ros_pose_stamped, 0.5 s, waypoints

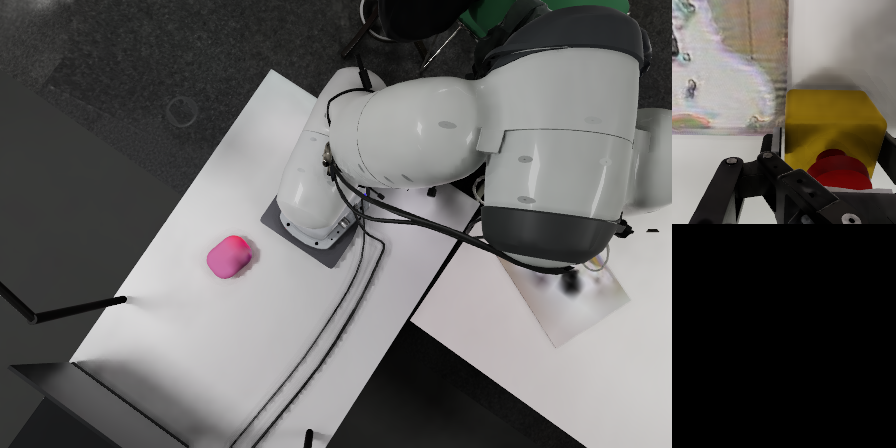R 445 282 26, 10 16 -98, -90 44 -2, 74. Camera 89 -130 954, -4 6 -100, 83 56 0
pose: {position: {x: 0.4449, y: 0.2816, z: 0.0263}, orientation: {x: -0.528, y: 0.844, z: 0.039, w: 0.085}}
gripper: {position: 0.0737}

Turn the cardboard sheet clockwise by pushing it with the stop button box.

pose: {position: {x: 0.5335, y: 0.2495, z: 0.0153}, orientation: {x: -0.459, y: 0.884, z: 0.041, w: 0.077}}
gripper: {position: 0.0733}
